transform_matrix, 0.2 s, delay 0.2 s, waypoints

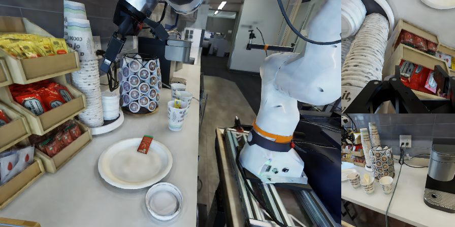R 534 66 281, 46 14 -88, -35 94 -4, 53. Camera 282 516 393, 10 -88 -46, -98 -16 9
matrix: -0.816 -0.352 0.459 0.534 -0.327 0.935 0.137 0.066 -0.477 -0.038 -0.878 0.281; gripper: 0.053

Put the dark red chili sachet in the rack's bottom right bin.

matrix: -0.783 -0.511 0.356 0.509 -0.475 0.860 0.189 0.057 -0.403 -0.021 -0.915 0.246; gripper: 0.052
